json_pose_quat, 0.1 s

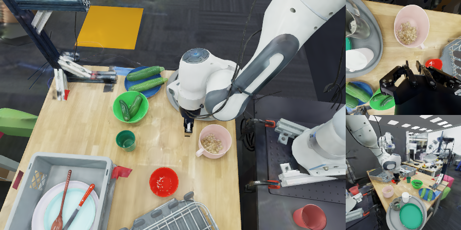R 470 -10 130, -2 21 -98, -5 98 21, 32. Camera 480 323 909, 6 -45 -89, -99 -14 0
{"arm": {"position": [0.470, -0.010, 0.130], "rotation": [0.009, 0.028, -0.994, -0.107], "gripper": 0.032}}

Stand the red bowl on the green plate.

{"arm": {"position": [0.499, 0.032, 0.121], "rotation": [0.013, 0.050, -0.988, -0.146]}}
